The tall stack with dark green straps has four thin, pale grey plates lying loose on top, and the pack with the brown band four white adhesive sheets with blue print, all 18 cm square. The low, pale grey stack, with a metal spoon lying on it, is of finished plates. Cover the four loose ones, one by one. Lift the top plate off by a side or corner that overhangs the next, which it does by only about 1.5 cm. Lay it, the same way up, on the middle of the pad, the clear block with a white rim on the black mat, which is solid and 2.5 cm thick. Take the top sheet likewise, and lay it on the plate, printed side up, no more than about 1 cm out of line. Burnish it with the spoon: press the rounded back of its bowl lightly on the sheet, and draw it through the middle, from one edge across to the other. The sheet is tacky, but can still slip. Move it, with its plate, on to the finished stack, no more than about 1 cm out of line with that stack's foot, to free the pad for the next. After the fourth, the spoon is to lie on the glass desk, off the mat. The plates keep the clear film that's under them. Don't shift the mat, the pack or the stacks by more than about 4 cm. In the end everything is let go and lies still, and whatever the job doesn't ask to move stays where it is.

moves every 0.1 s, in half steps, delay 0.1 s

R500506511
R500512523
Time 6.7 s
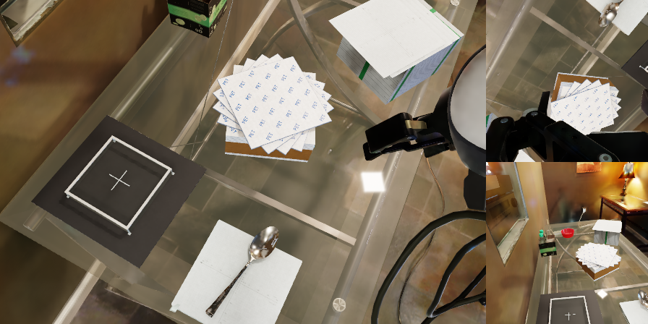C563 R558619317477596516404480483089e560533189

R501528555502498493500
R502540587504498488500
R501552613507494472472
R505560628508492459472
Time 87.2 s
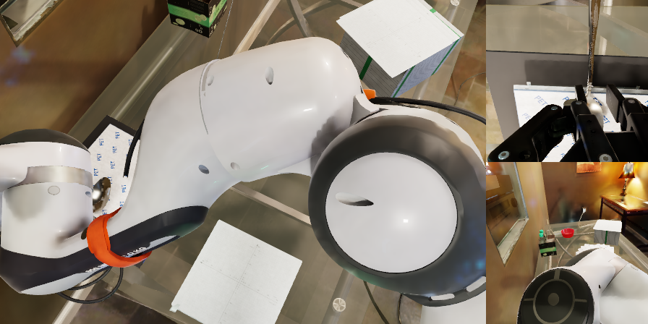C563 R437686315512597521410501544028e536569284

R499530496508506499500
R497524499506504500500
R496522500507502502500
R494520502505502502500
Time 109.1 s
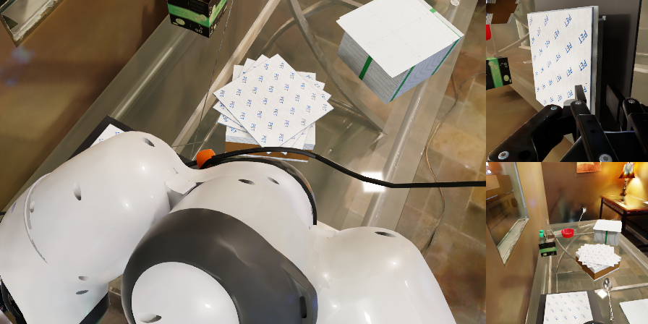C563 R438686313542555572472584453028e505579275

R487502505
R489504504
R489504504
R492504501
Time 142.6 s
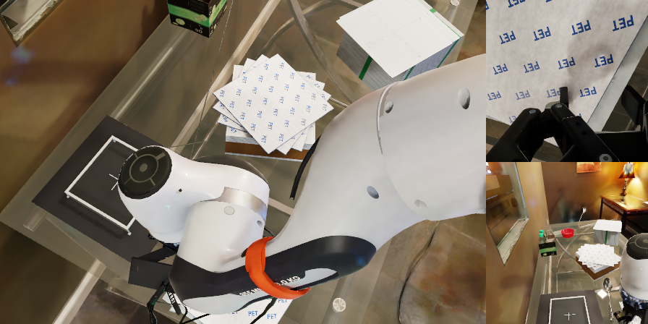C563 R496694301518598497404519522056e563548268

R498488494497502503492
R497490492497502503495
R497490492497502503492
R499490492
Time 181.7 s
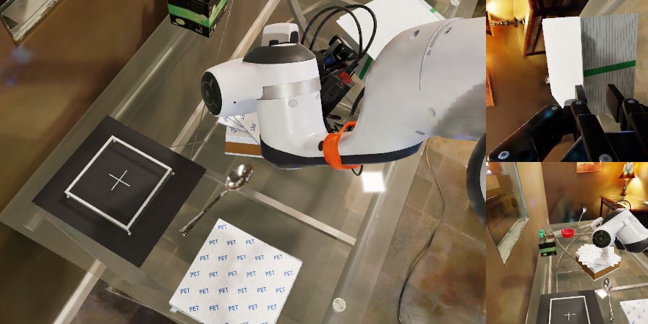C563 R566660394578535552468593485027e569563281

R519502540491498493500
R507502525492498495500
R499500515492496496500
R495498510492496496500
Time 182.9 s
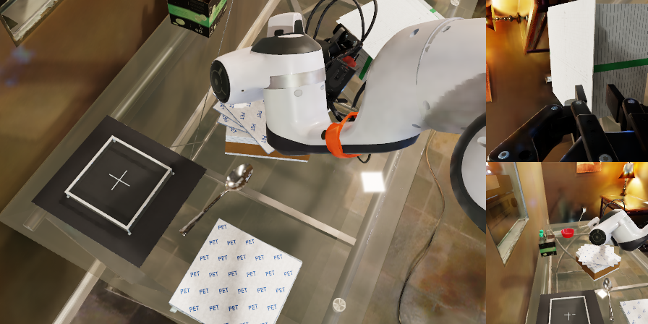C563 R569661400578534552472594481027e569567283

hold
R501498497
R501498497
R501496497
R501496497
R501496497
R501496497
R501498497
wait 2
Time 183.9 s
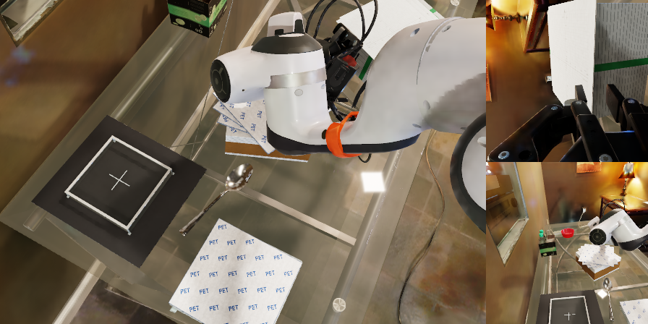C563 R569661401578534552472594481027e569567283

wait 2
R512504504
R523510511
R533514520
R540518528
R537516531
R531518531
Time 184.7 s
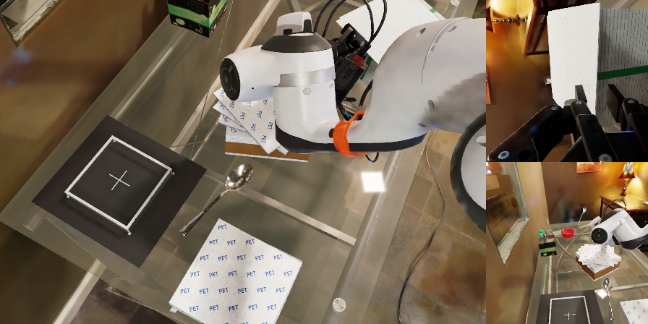C563 R574662402579534552471594481027e570568283

R519518527
R511520524
R505520519
R503518518
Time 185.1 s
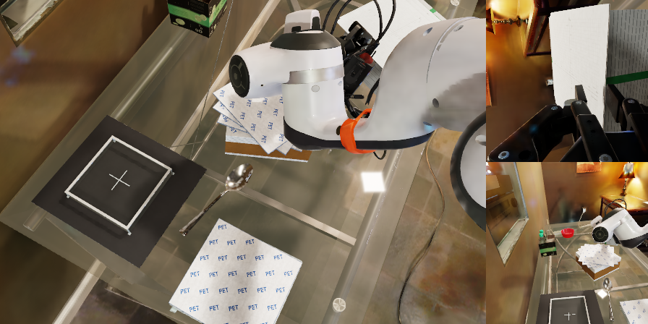C563 R577662403579534552471594482027e570568283

R502516516
R502516516
R502516516
R503516514
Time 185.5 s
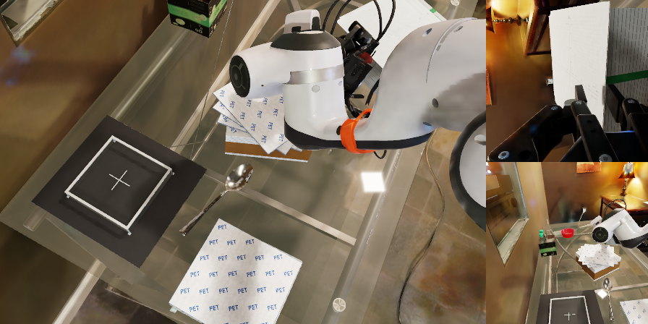C563 R577663404578534552472594482027e571569284

R502512510498500501484
R500506504498500501484
R496500501498502501486
R497496499
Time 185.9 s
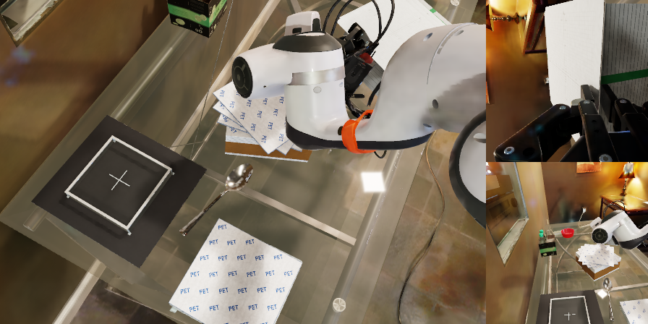C563 R578665406578534552472594481013e572571285

R497496497
R500498494
R502498493
R502498493
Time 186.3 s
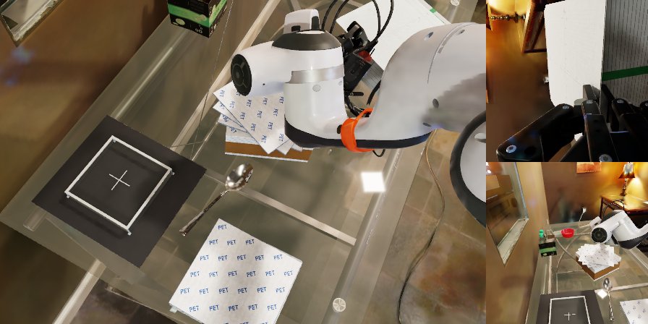C563 R577665406578535552471594480011e572572285

R502498493
R500500496
R500500496
R500498496500500500489
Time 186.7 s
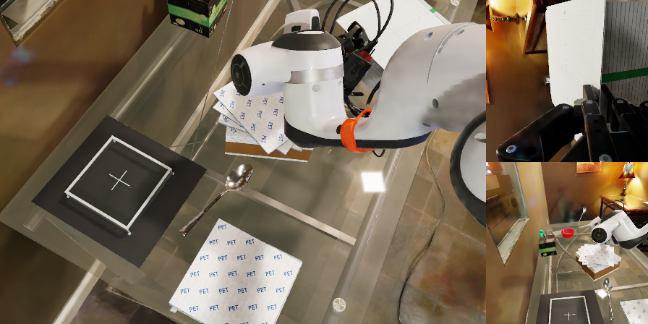C563 R578664406578534552472594481011e572572285

R499496496500500500489
R499494496500500500490
R499494496500500500490
R499484498502500499490
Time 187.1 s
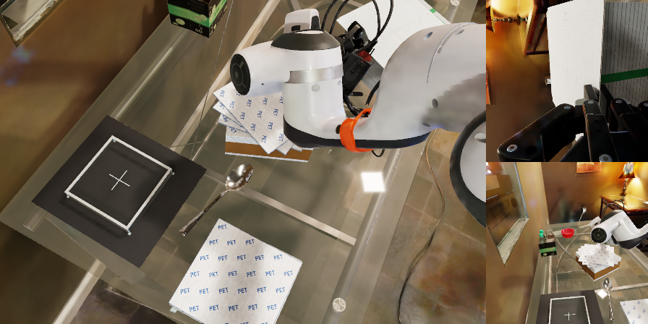C563 R578664406579534552472594481009e572572285

R501472497
R502462499503498497490
R504456499502498495491
R506454500502498495491
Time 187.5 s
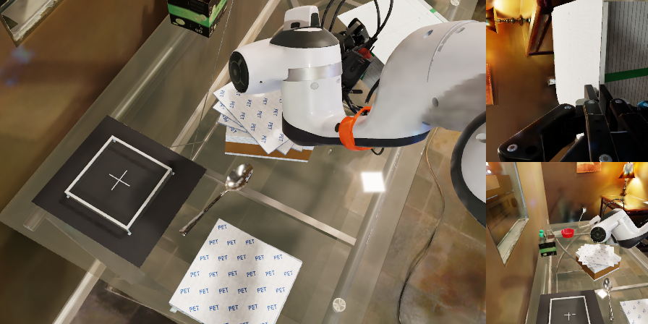C563 R578660406579532552473595482008e571571285

R508454497502498495492
R508454497504498494493
R509454497504498494494
R507454495
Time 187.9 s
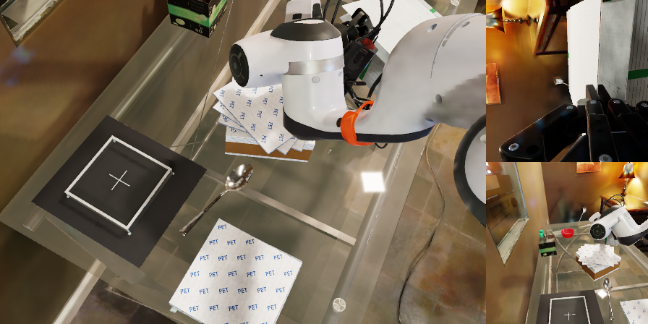C563 R578655407580529552476596484005e571569284

R504454494
R504454492
R503452490
R504462488
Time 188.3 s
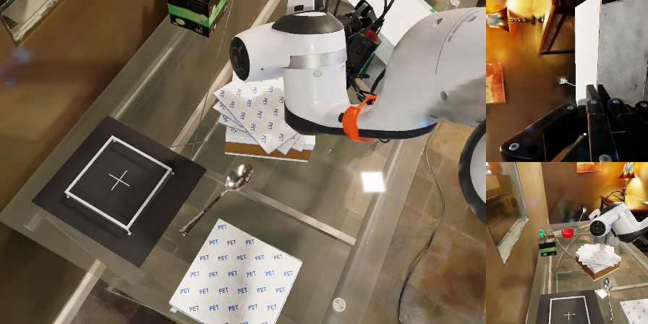C563 R579650408581528552477596485005e571567283

R504474488
R503482486
R502488489
R502490489
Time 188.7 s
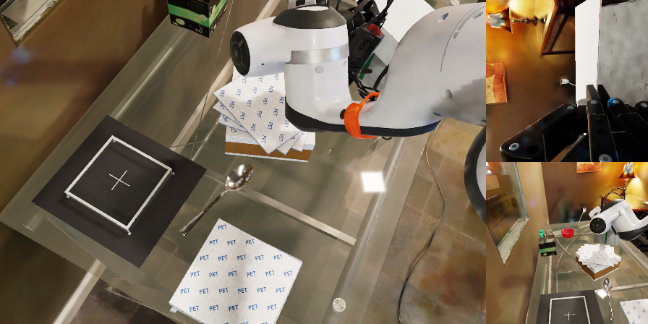C563 R579648408581527552477596485005e571566282

R502488489
R501488491
R500490496
R499496498
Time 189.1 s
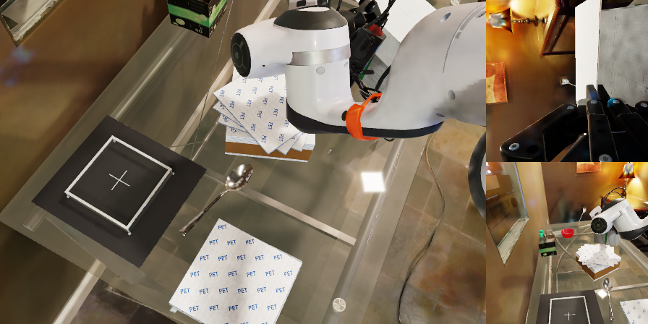C563 R579646407581527552478596485005e571564281

hold
R501504502
R501504502
R500504504
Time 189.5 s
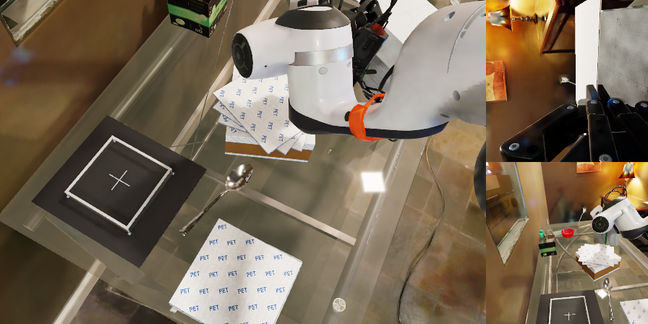C563 R579646406580528553478596484005e571563280

R500502504
hold
hold
hold
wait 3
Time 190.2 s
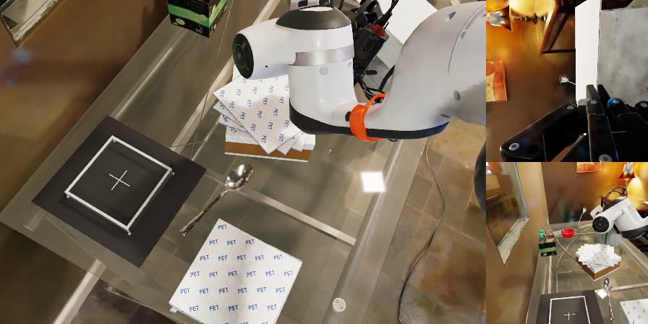C563 R579646406580528553477596484005e571563280

hold
hold
hold
hold
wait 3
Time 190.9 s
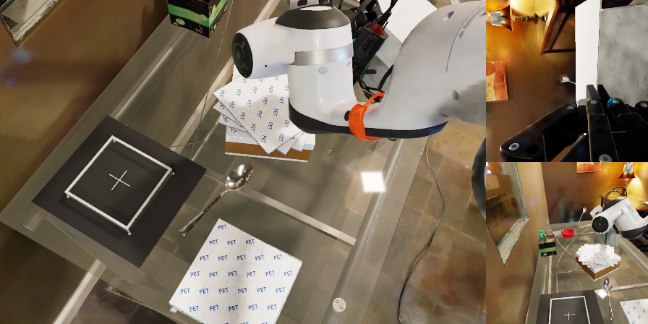C563 R579646407580527553477596485005e570563280

hold
R492498495
R482490487
R451486465
R423482441498498501495
R391480413499496498495
R374476389500494496495
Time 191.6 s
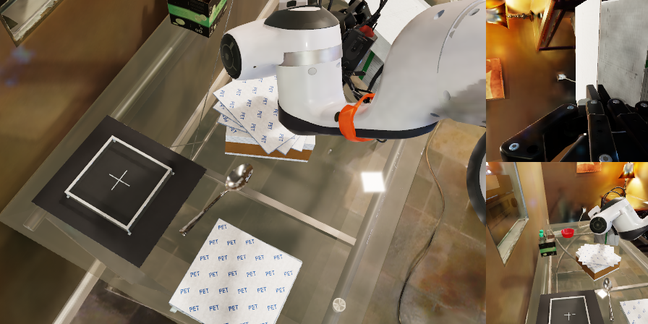C563 R571647405579530554475596484005e568562280

R368476374500492494495
R368478370502490493495
R375478369502488493495
R377480371502486493495
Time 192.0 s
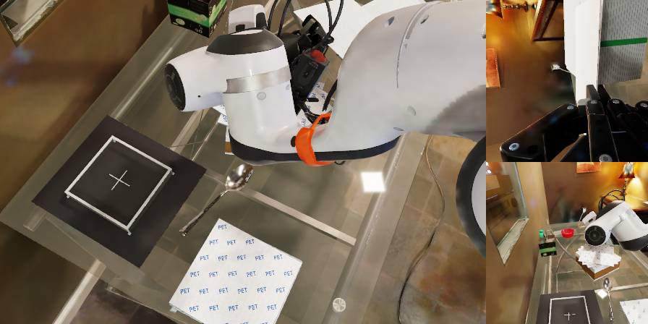C563 R545647389575531559475595481004e561557277

R381482374502486493495
R381482376504486492495
R381484380504484492495e444464465
R380486383504484492495e441470468
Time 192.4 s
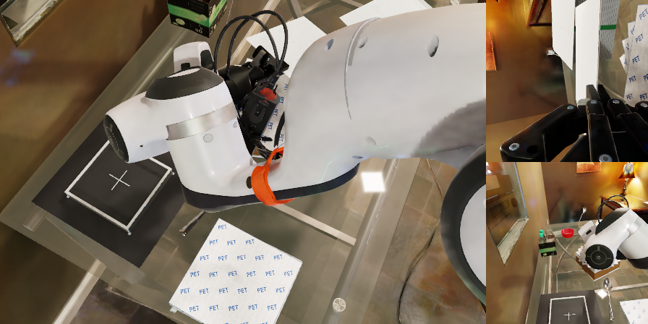C563 R523648373569532565476595478004e554553274

R378488385504484494495
R379490387504484494495
R379494391504484494495
R378502396504484494495
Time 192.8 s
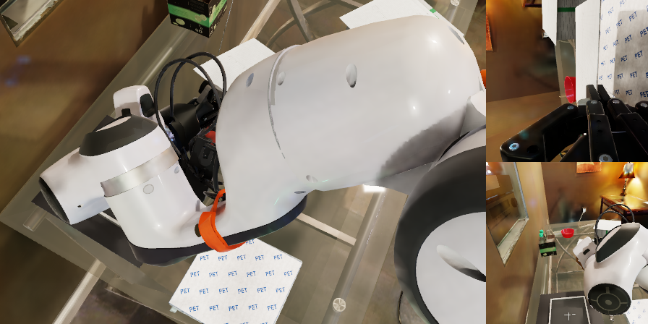C563 R504650359563532571478595476004e545552273

R377514398502484495495
R374526402502486495495
R373538406501488497495
R370546414501490497495
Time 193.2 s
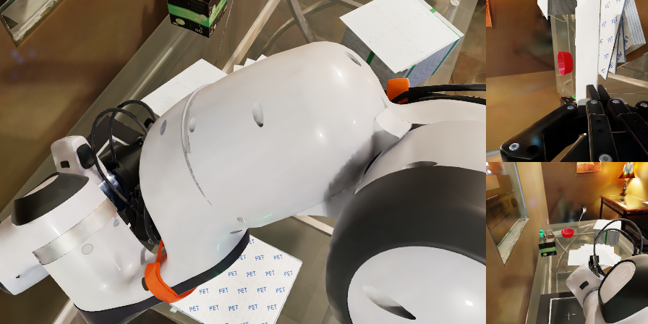C563 R480653342554530579483595475004e533556273

R371556422499492498495
R371564428499494498495
R377574439501496497495
R382578446503498497495
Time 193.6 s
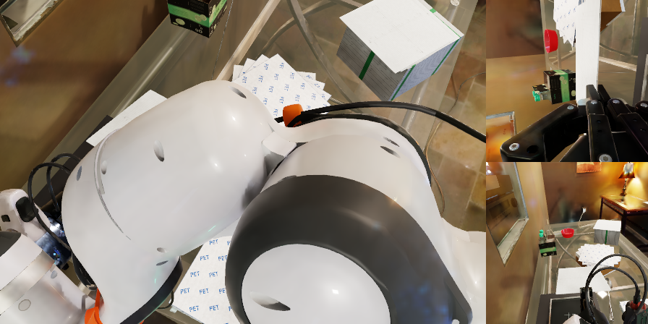C563 R462661331549532581484595473004e521564275

R399578458503498497495
R413578466
R439568480
R458560490504504499495
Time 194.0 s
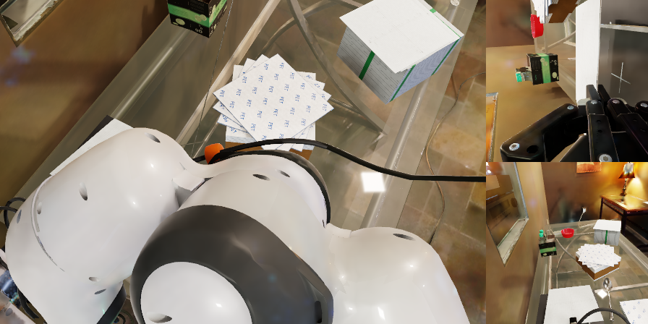C563 R444675322546532583485595472004e506578275

R478542499504504499495
R491526503506504498495
R498508505506504498495
R499504503
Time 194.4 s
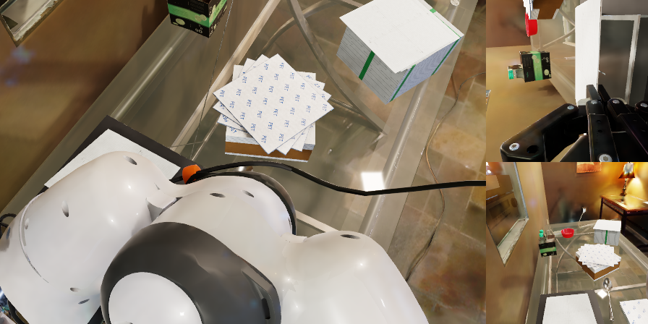C563 R442681321547531583485595473004e501585274

hold
hold
hold
hold
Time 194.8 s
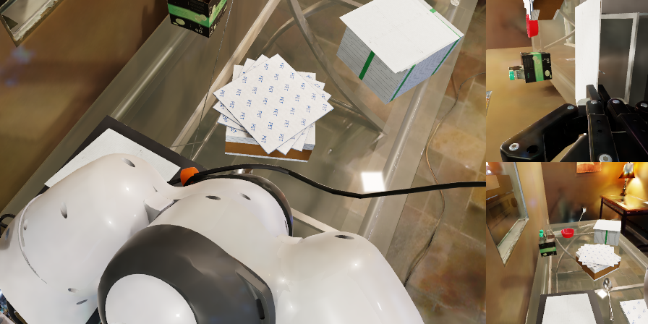C563 R441681322548530583485595474005e500586274

hold
hold
hold
hold
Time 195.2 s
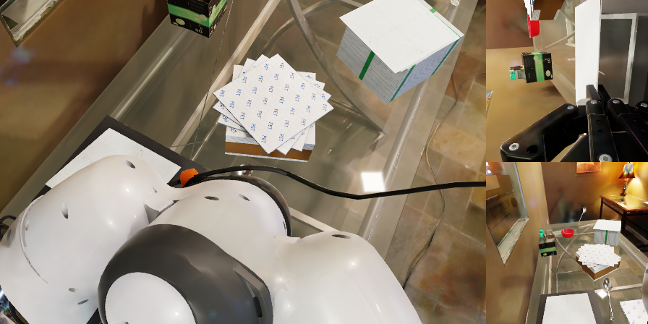C563 R442682322548529583485596474005e500587274

hold
hold
R500498500497500499540
R500498500497500499540
R501498502497500499540
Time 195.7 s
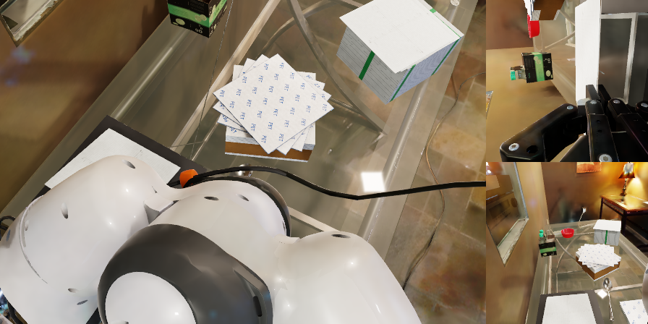C563 R441682321548530583485595474014e500587275

R503498503499500498540
R503498503499500498540
R503498503499500498540
R501498502499500498540
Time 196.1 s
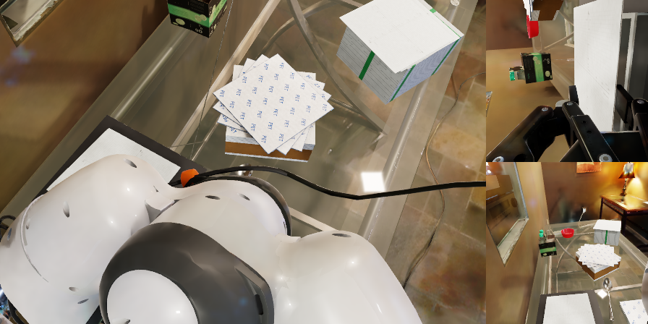C563 R441682321548530582485595474045e500588275

R500498500499500498536
R500498500500500500527
R500498500500500500519
R500498500500500500510
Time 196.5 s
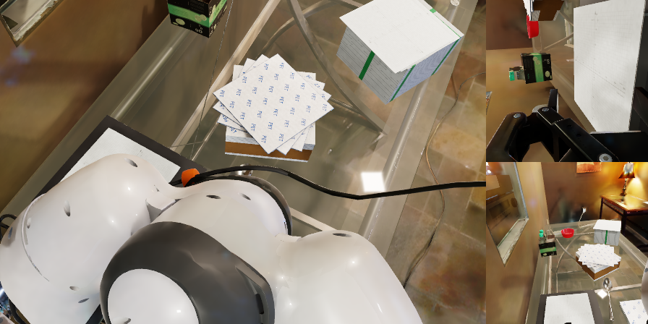C563 R442682322548530582485595474080e501588275

hold
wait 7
R494492489
R489486481
R489474470
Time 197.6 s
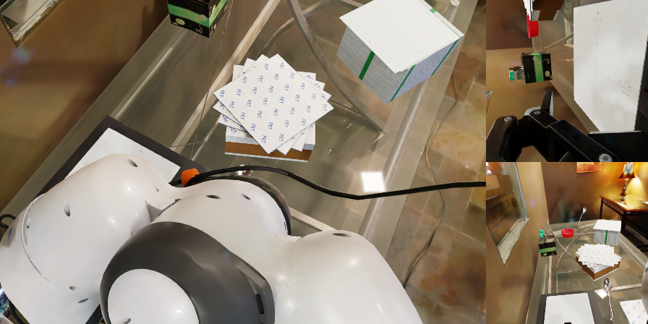C563 R441681321548530582485595474086e501587275

R493466464
R516462473
R538462486501502497500
R581464512503508497468
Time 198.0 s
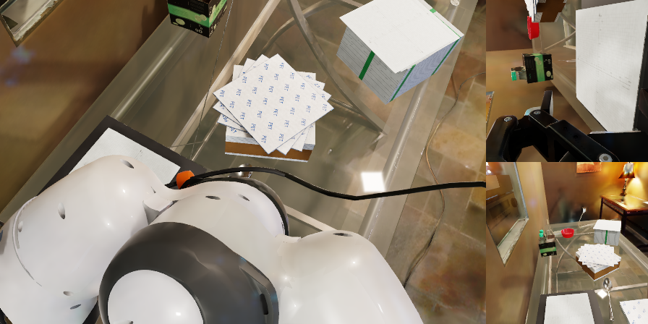C563 R440677317549531582485595473086e502585275

R619468533504512499468
R650476549504518500460
R670482554505522502460
R674488550507526502463
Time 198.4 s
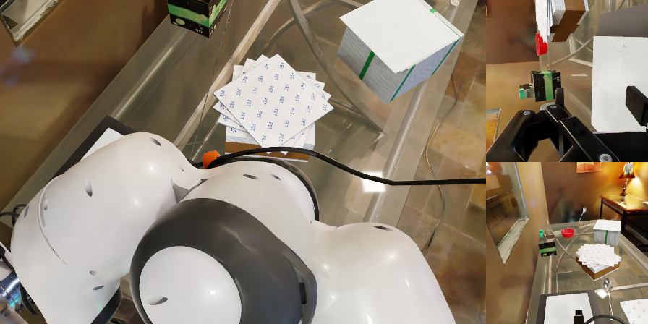C563 R458674324558528577486596475055e510580278

R672492545507526502473
R668494540507526502482
R668496538507526502491
R663496538510522503500
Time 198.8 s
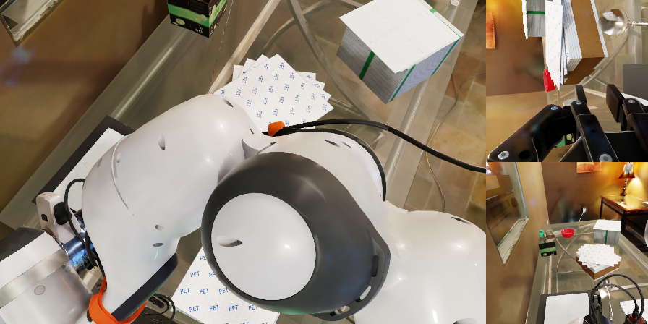C563 R481673332568527568484596478028e521576283

R659498537508520504500
R640502533506514504500
R624502531506510504500
R598504528506504504500
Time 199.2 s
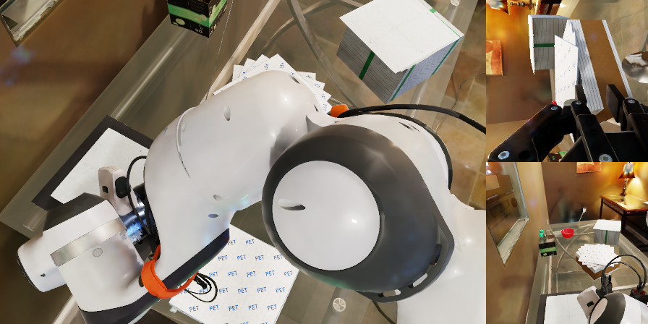C563 R504674339576524560484597482028e532573285

R576504527507500506500
R551504522507496506500
R532502518507494506500
R517502511507492506500
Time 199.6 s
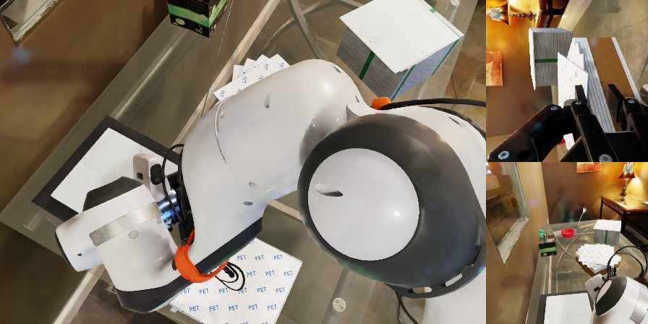C563 R516675343579524556483597482028e539570286

R507500508507492506500
R504500505506494504500
R504500505506494504500
R504500505506494504500
